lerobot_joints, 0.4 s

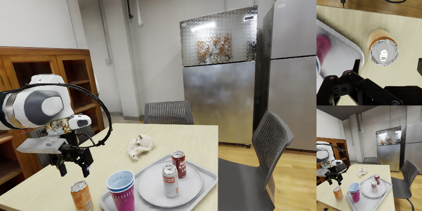R joints 1 -9 17 -165 4 156 6, 340 104 148, 1 0 -100, -11 99 -1, 86. Camera -20 -358 490, 91 33 -25, 31 -94 -11
{"j1.pos": 0.9, "j2.pos": -9.0, "j3.pos": 17.4, "j4.pos": -164.6, "j5.pos": 4.2, "j6.pos": 156.0, "j7.pos": 6.4, "grip.pos": 100}

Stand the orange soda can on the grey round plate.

{"j1.pos": -1.3, "j2.pos": 4.1, "j3.pos": 16.0, "j4.pos": -163.8, "j5.pos": -7.0, "j6.pos": 167.3, "j7.pos": 13.7, "grip.pos": 100}
